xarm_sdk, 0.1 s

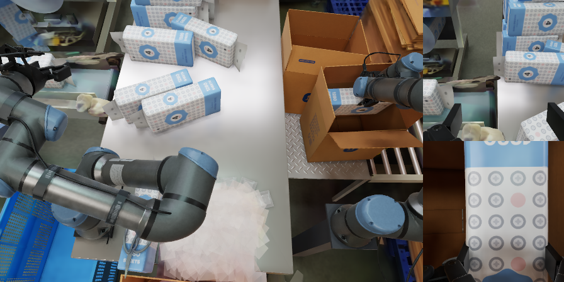R 581 -614 328, 19 21 -96, 98 6 20, 74. L 375 526 748, 85 -1 -52, -2 -100 -1, 88. Camera -201 27 1415, 44 2 -90, 3 -100 -1
right.set_servo_cartesian([581.4, -614.2, 327.7, 168.1, -11.0, 95.9])
right.set_gripper_position(718)
left.set_servo_cartesian([375.3, 526.5, 748.1, -179.2, -58.5, -1.9])
left.set_gripper_position(850)

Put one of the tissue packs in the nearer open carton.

right.set_servo_cartesian([581.5, -614.2, 311.0, 168.2, -11.0, 95.8])
right.set_gripper_position(327)
